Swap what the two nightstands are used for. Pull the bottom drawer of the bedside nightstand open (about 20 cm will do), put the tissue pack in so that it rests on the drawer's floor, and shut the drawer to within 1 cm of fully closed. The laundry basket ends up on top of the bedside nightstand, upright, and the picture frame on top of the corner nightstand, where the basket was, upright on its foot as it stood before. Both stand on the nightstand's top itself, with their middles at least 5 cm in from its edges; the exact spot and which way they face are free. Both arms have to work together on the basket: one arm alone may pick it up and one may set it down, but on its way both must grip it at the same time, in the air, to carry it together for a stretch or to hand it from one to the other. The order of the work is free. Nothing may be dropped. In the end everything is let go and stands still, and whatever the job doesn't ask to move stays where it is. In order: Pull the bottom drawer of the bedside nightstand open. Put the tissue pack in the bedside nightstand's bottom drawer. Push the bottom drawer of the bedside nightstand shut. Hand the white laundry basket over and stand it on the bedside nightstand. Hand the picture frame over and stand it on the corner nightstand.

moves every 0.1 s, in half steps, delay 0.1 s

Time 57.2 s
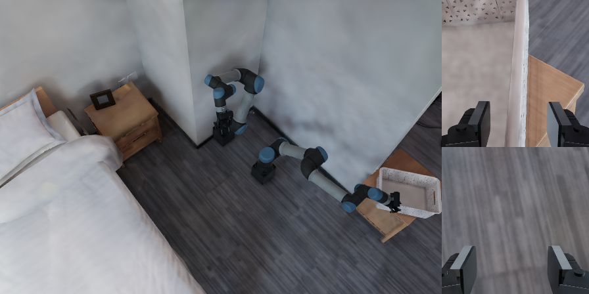C560 R503999600515586451414487451046 L789999480577563496483514403036

L504510498
L504512498
L504512498
L504510500
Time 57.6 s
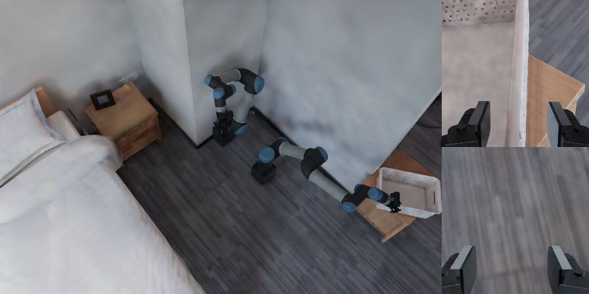C560 R503999600515586451414487451046 L790999480577563496483514403036

L502508500
L502508500
L502506498
L502504498
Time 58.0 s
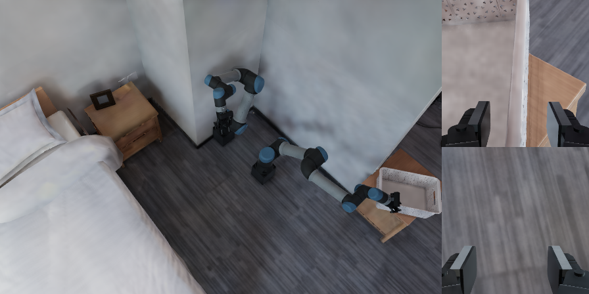C560 R503999600515586451414487451046 L790999480577563496483514403036

hold
hold
hold
hold
L500502500500500500464
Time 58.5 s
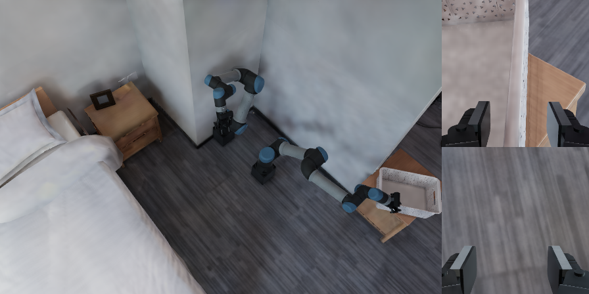C560 R503999600515586451414487451046 L790999479577563496483515403036

L500500500500500500464
L500500500500500500465
L500498500500500500480
L500500500500500500494
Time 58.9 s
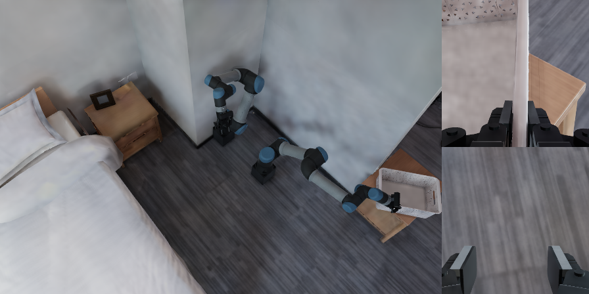C560 R503999600515586451414487451046 L790999479577563496483515403006

L500500500500500500494
L500500500500500500494
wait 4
L485486489
L471472476500502500494
L442446455498510500494
